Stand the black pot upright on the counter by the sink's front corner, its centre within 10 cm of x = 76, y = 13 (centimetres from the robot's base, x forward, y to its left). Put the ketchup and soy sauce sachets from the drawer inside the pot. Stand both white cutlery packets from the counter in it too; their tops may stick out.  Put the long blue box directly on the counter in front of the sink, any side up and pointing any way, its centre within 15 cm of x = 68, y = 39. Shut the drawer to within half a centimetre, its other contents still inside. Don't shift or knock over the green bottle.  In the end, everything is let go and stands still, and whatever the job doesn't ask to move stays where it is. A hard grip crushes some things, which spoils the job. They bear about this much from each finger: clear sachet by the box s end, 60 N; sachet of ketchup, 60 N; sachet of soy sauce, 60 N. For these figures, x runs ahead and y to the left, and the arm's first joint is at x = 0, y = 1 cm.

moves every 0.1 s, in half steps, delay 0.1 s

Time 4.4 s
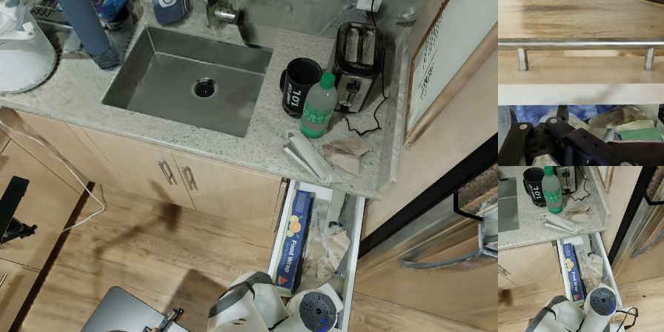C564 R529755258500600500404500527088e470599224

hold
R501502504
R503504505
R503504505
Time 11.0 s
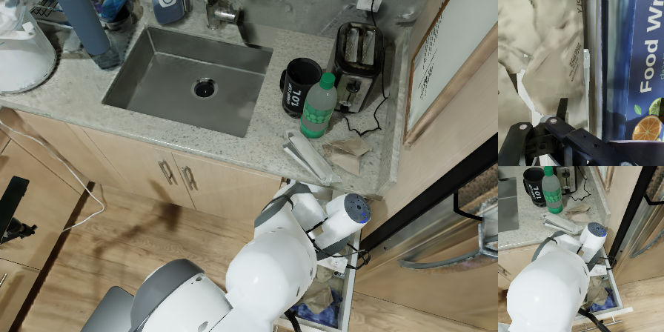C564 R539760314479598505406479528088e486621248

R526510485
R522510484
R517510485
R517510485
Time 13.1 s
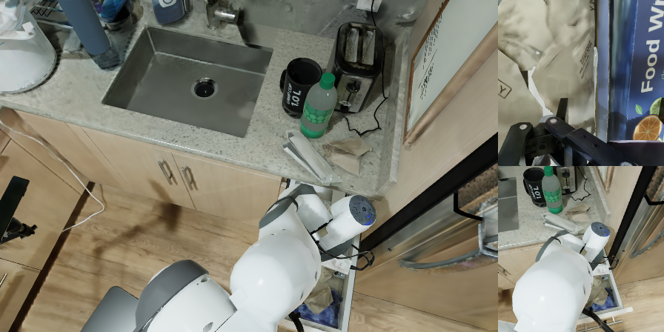C564 R542760314480598506407479528088e486622248

R478464485494496480500
R467452481490496467500
R453440472486496456500
R455442468488496467500
R464448466494498478500
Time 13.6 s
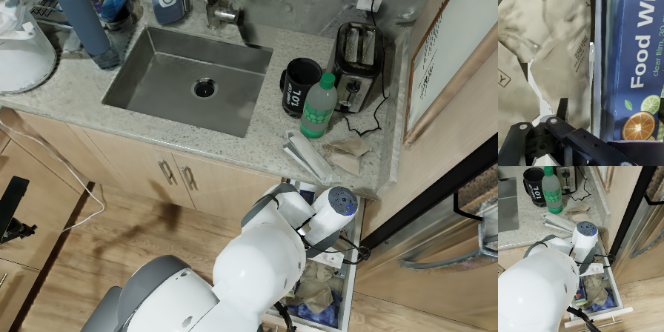C564 R540758316493600502404493528088e481619250

R481456463498498489500
R498466459499500494500
R502472462
R499474467
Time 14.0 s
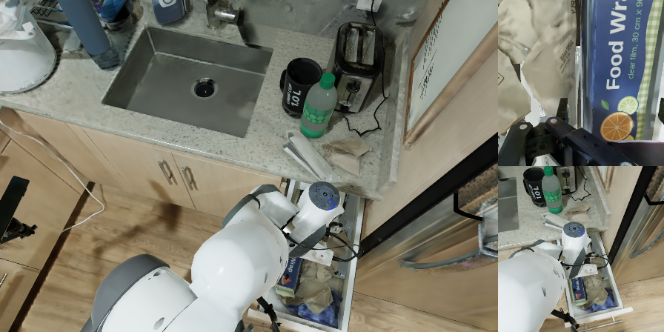C564 R537756315498600500404498528088e476615249

R493474476
R489480483
R492486490
R495496495
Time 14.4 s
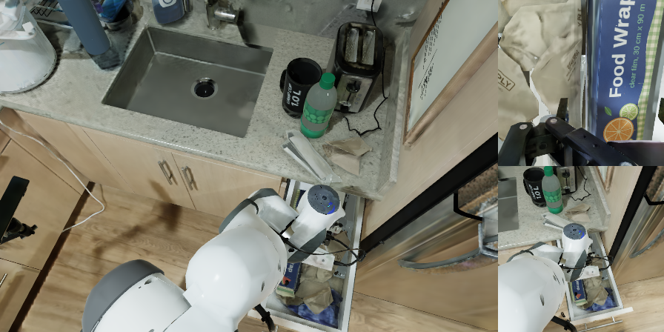C564 R537753312499600500404499527088e475612247

hold
R502506502
R503506505
R503504505
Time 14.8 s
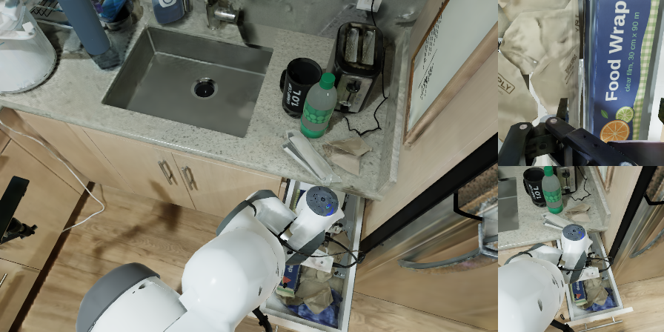C564 R536752311499600500404499527088e474611246

R503504507
R503504507
R503504505
R503504505
R503504505
R505522505
R507538506
R505536505
R505528507
R505520507
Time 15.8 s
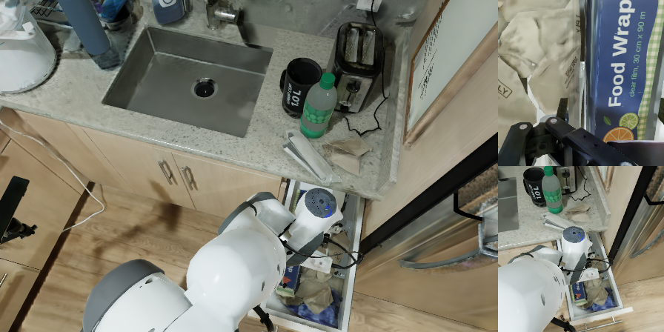C564 R536756310500600500404500527088e475613247

R505518507
R507518506
R507520504
R509520504
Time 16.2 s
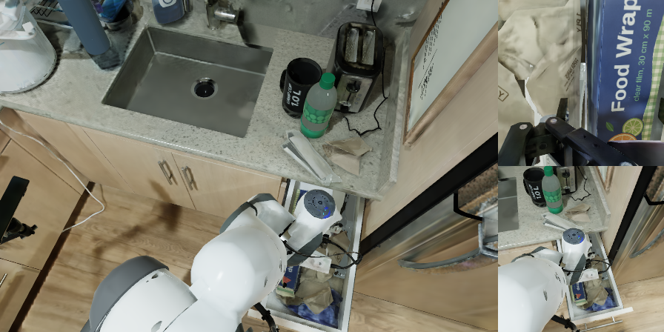C564 R536758311500600499404500527088e476614249

R512520502
R509522504
R507524504
R505520505
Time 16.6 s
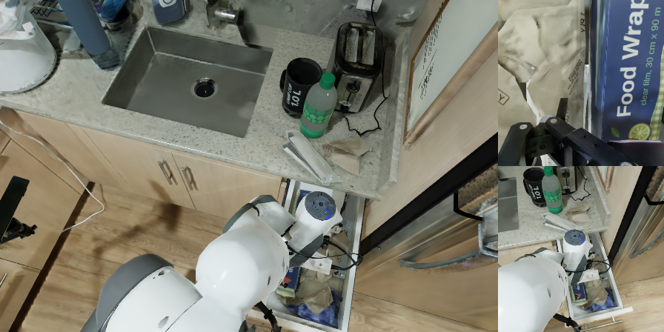C564 R537761310500600499404500528088e477616250

R503516505
R497512505500498502493
R494508507502498502493
R491504506502498500489
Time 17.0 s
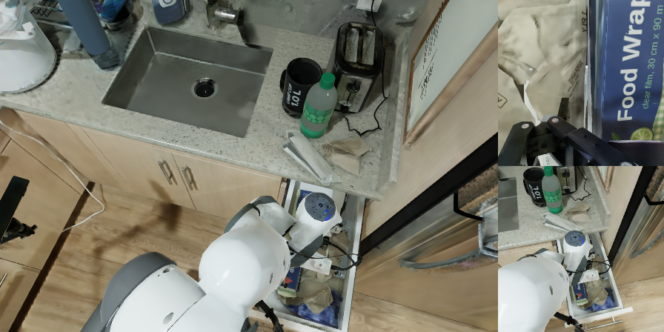C564 R537763311500600499404500527084e478617251

R493502505502500500494
R489502506500500500488
R487502503500500500493
R487502502500500500460
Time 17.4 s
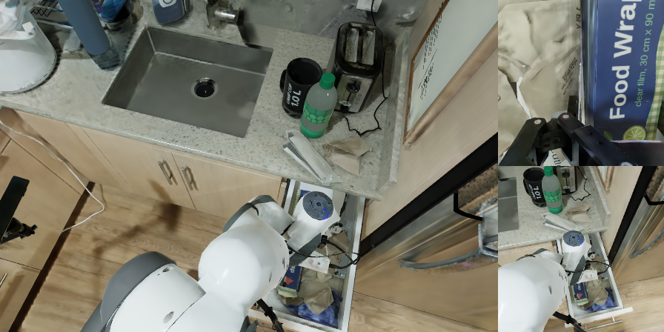C564 R536763312500600500404500527070e478617251

R492500498500500500460
R495500497500500500460
R495500497500500500460
R495500497500500500460
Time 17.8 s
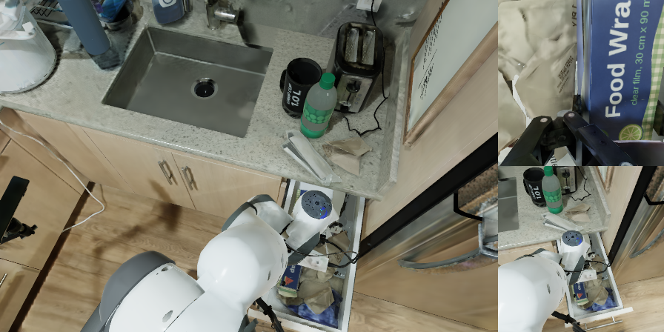C564 R536763312500600500404500527065e477617251

R495500497
R495500497
R495500497
R495500497
R495500497
R495500497
R495500497
R495500495
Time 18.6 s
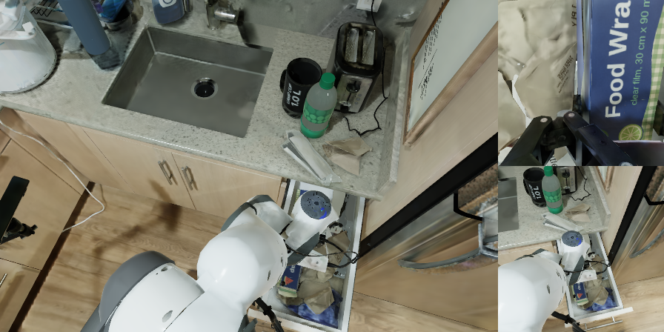C564 R536763312500600500404500527065e477617251

R495500495
R497500495
R497500495
R497500495
R495474487
R492450478
R491424474
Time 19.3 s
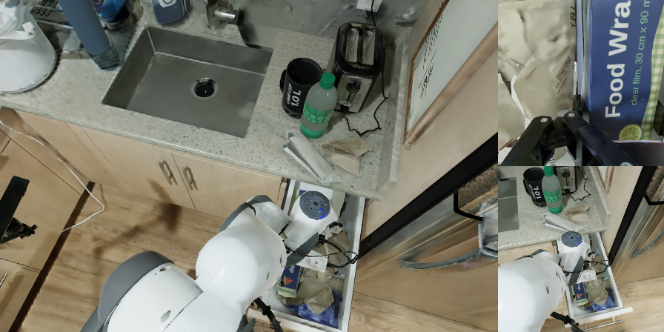C564 R535763312500600500404501527065e477616250

R493398476
R491364486
R491340492
R487318502
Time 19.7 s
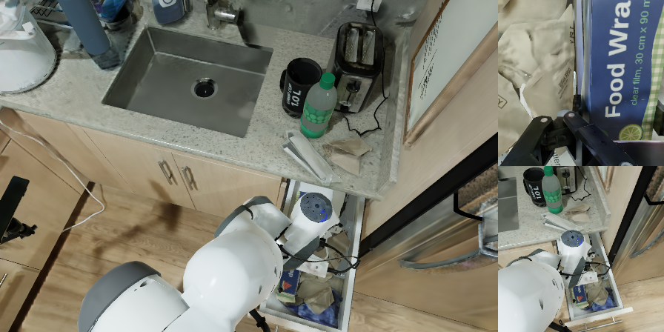C564 R533753308500600500404500528065e473610245

R487304505500496500490
R459318530500482498490
R434336552500468498490
R404378580498452498490
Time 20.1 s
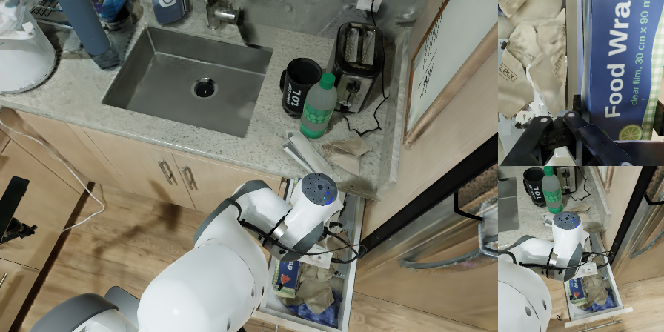C564 R529730310499600500403499524065e465601235

R383414601498438498490
R379438614498430498490
R381448621500428498490
R389448624500428498490
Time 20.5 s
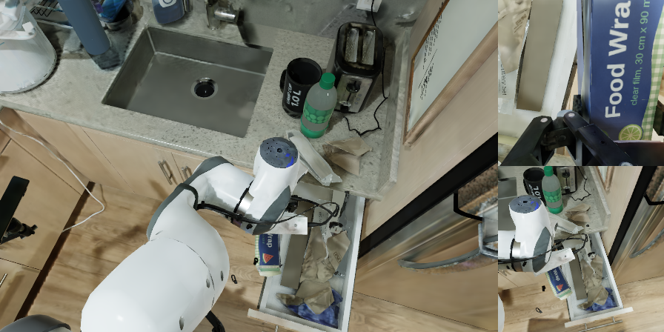C564 R508720324499600500400499497065e457597233

R396446628500426498490
R399446635498426498490
R398450638498426498490
R397454644500426498490
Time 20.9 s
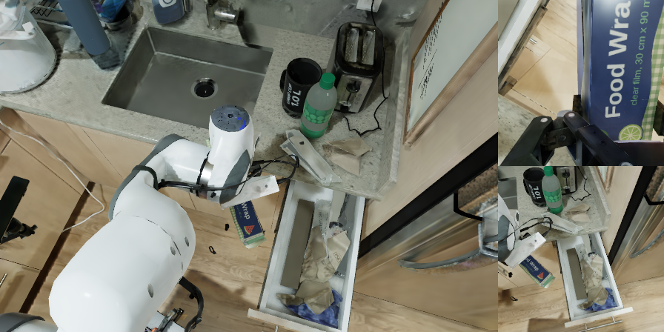C564 R487715339499600500407499463065e453598237

R396456648500426498490
R400464649500430498490
R406472652501432496490
R416486652503438496490
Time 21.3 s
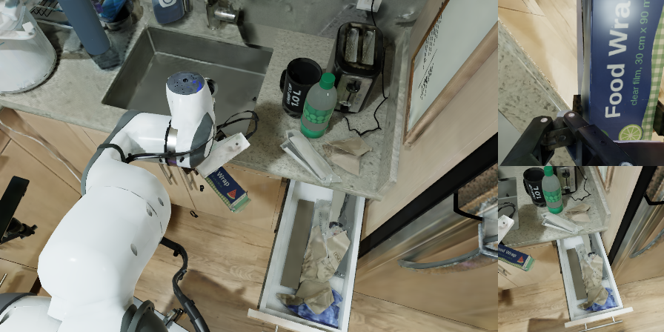C564 R467712356500600500426500433065e451603245

R426496650503442496490
R437508648505448497490
R443514650505450497490
R447520650507452497490
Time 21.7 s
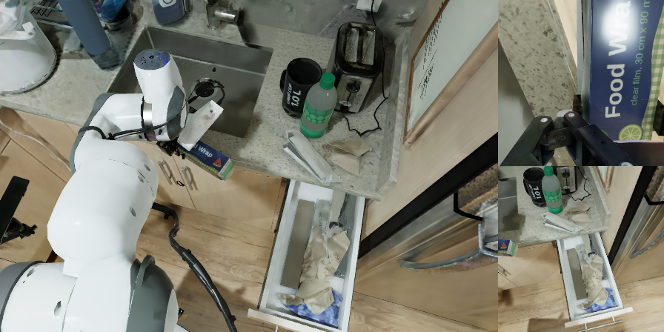C564 R451714373501600502447502415065e449611257

R446522652507454497490
R458522636507462497490
R467522620506468499490
R489522594504478499490
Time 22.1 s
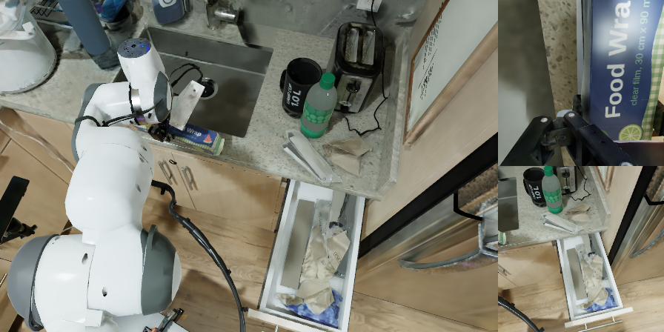C564 R440720389502600504466505406065e447624269

R504522570504484499490
R518520553502490498490
R522520541502494500490
R523518535
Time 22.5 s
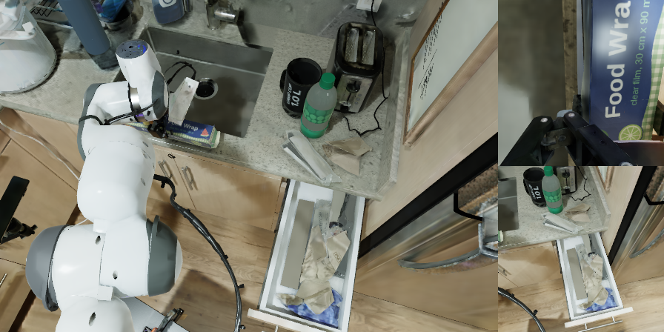C564 R436727395502600505472505404065e445633275

R522520533
R522506533504496499490
R520500531506496499490
R520500531506496499490
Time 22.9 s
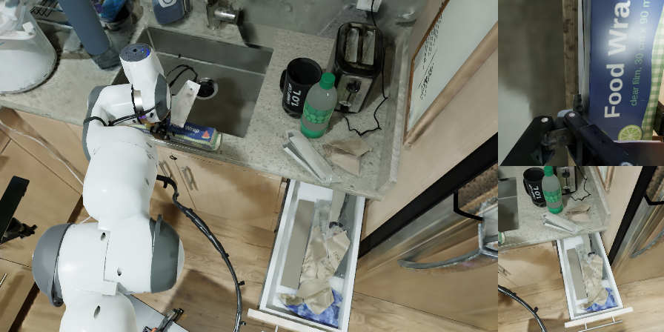C564 R437731395502600504472504404064e445635276

R520500531506496499490
R520500531506496499490
R520500531506496499490
R521500529504496499490
R517500526
R512498519
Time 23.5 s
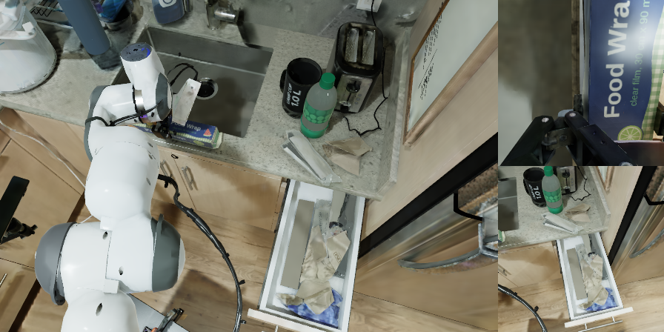C564 R438731397503600505474506404063e446637277

R506496509
R500494502
R496494497
R495494493
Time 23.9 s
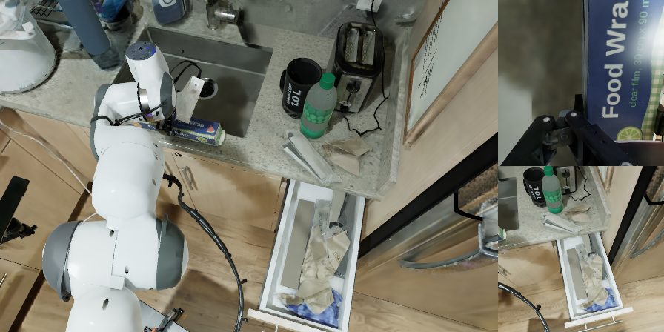C564 R440731400502600507474507404062e446639278

R493494493
R493494493
R494494491
R495494493
R497494493
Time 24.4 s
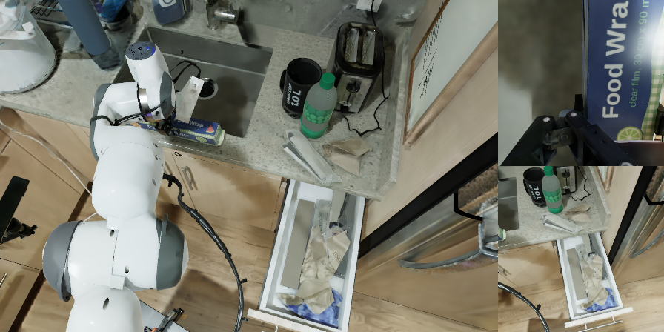C564 R439731400502600506475507404062e446639278

R499494496
R501494496
R500494498
R500494498500502500526
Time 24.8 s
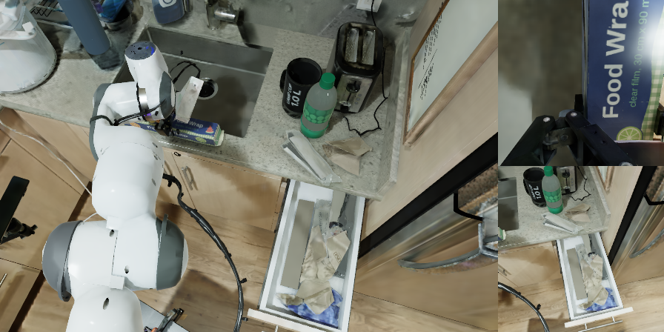C564 R439731399502600506475506403062e446639278

R500494498500502500526
R500494498500502500526
R501496496500502500519
R501472496500502500509
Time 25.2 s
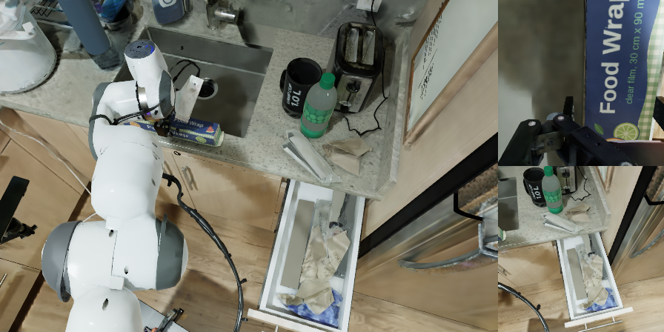C564 R439730400502600506475507404084e446639278

R499448496
R505420495501506504500
R509400494503510507500
R533394488507528516500
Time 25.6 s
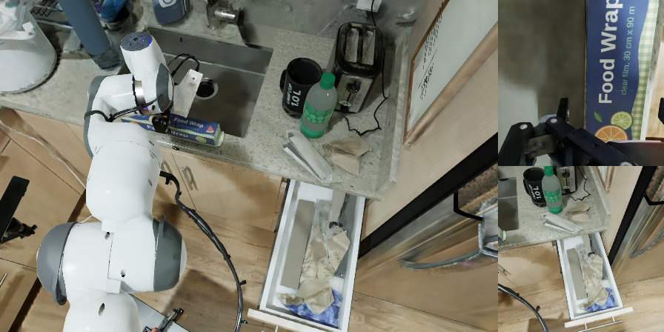C564 R440722400503600507474507404088e447636276

R557398481511544525500
R581408474516560534500
R595418464517568538500
R599426465521572539500
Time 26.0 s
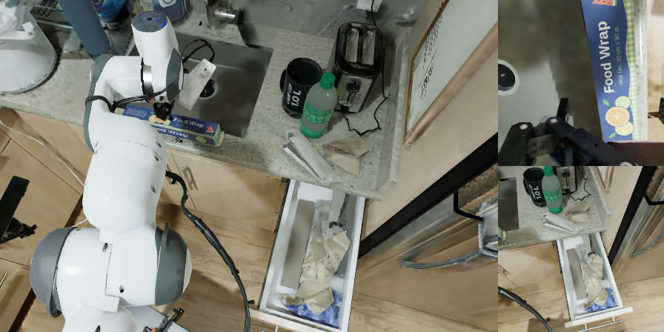C564 R448705399494599513454509412088e451627271

R597428465521574539500
R602434472523576535500
R606436479526578532500
R622442494531578527489
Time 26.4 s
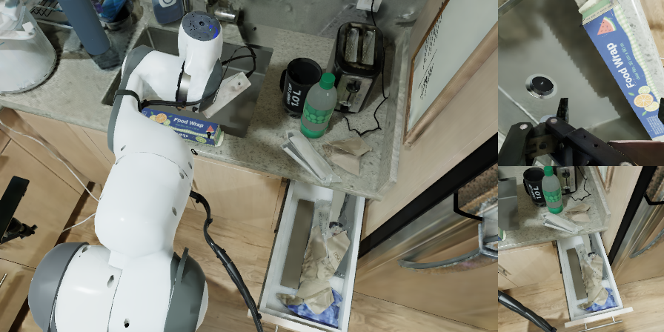C564 R465692397483594528424506435088e459617261

R634448505532578523489
R647460522533576517482
R656468534534574513490
R662474545535572509483
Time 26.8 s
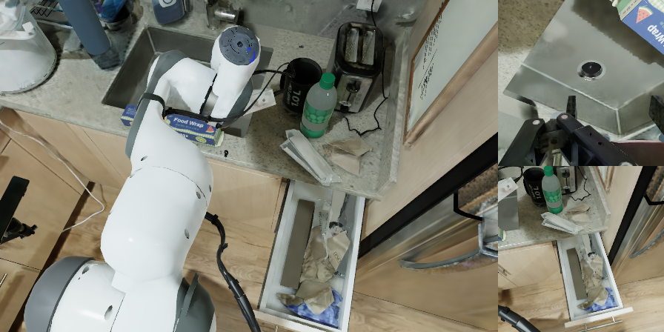C564 R485682400487586549405504468070e462612254

R665476552535570507491
R657480559535566507486
R652482564533564507492
R626488564529552506489
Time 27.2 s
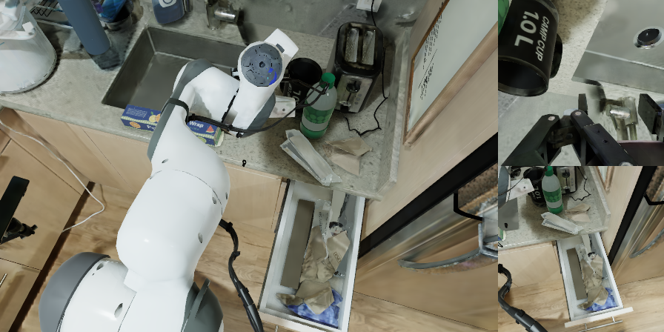C564 R509676405504577564400503503052e465614255

R604492560526542503500
R568498549518528500500
R541504537513516498500
R525506528507510497500
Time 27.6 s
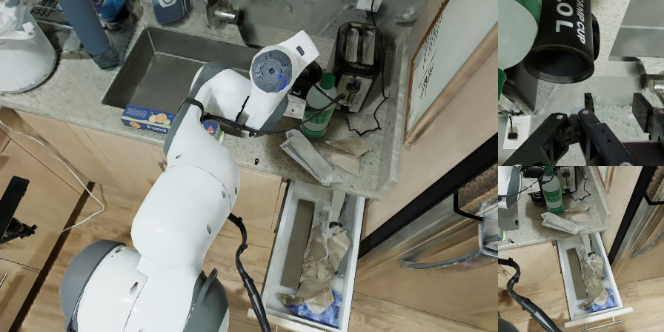C564 R522674410515571569402499522044e466618260

R518506520505506497500
R519508516505506497500
R520510514505506497500
R518512512503504496500
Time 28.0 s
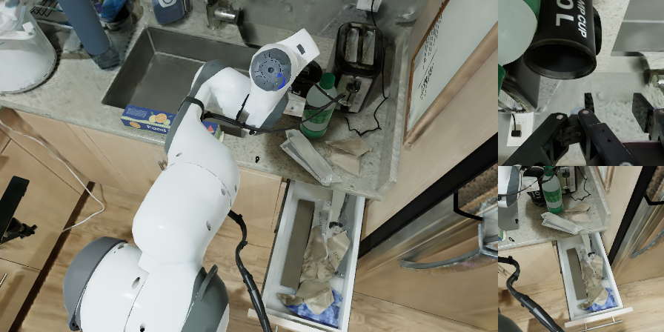C564 R523673412516570570403499524044e466620261

R512510511
R505504507
R502498502
R500494500
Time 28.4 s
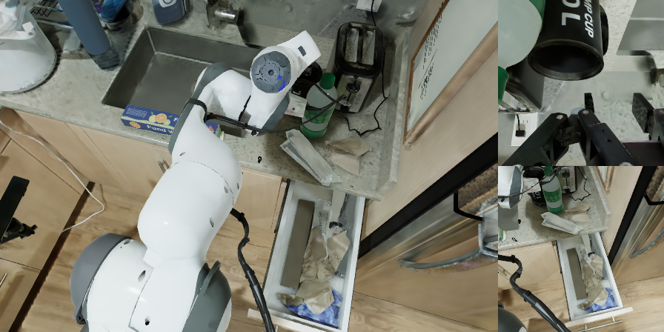C564 R525675414518569570403500525044e466622263

R498496498
R499498496
R499502496
R499502496
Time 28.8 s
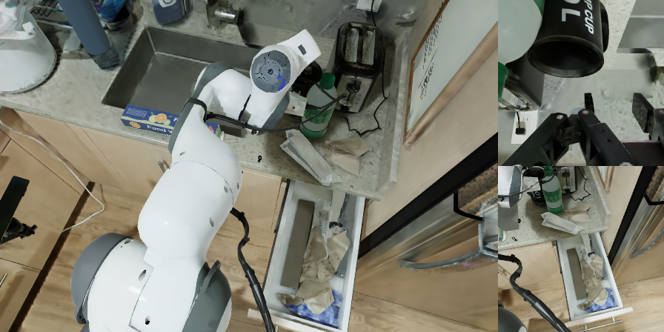C564 R525674414519568571403500525044e467623263

R499502496
R497502495
R497502495
R497502495
R501526515
R503550533
R508574553
R512586572
R516578571
R515566564
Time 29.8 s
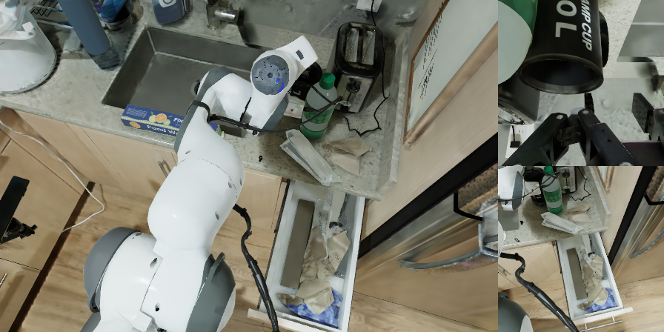C564 R525684418518569570403500525044e468629267

R515550554
R515540546
R512534539
R513534535
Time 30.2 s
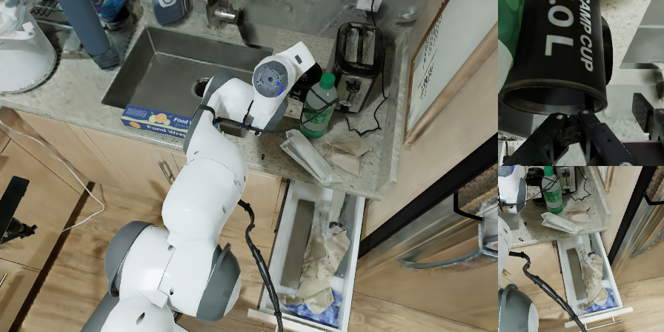C564 R526693425518569570403500525044e469641273

R511524527
R508514520
R507504514
R506498509
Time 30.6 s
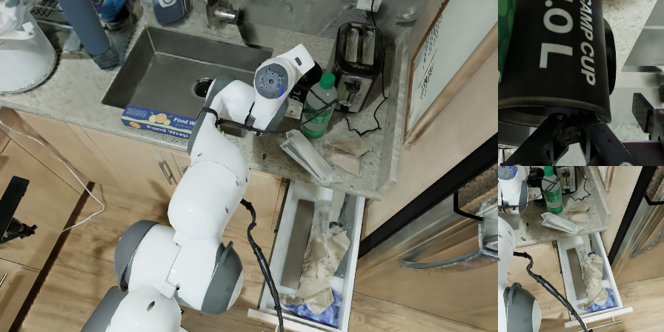C564 R527697428518569570403500525044e470647275

R505498507500500502460
R505498505500500502460
R505500503500500500460
R504502503500500500469
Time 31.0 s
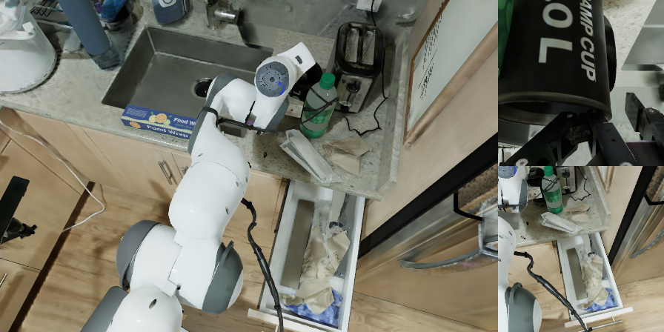C564 R527697428518569570403500525026e470649276

R502502500500500500479
R500502502500500500490
R498502500500500500491
R498502500500500500491
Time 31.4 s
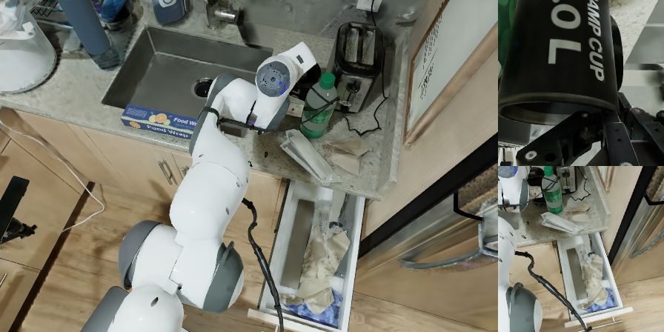C564 R528697429518569570403500525009e470650276

R498502500500500502491
hold
R484486499
R470470498
R446456493
R431444486
R409438467
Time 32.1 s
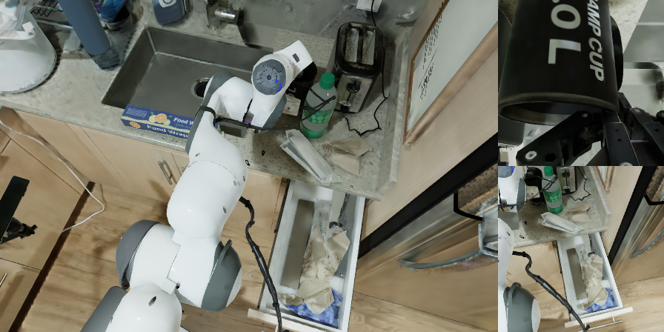C564 R524696430517569571403499525009e468648276

R394434450
R385436432
R382442417
R394454389
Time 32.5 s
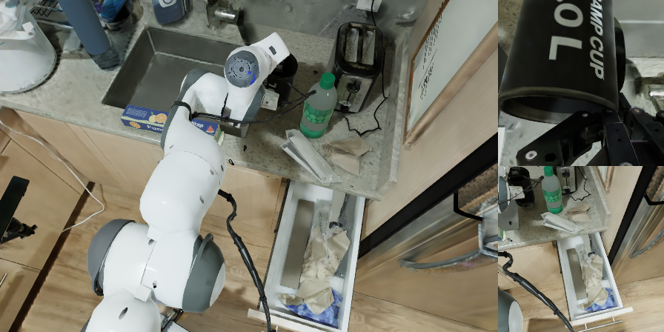C564 R508690429517569571403498524009e462637274

R409466367
R435482340
R453494323
R464500315
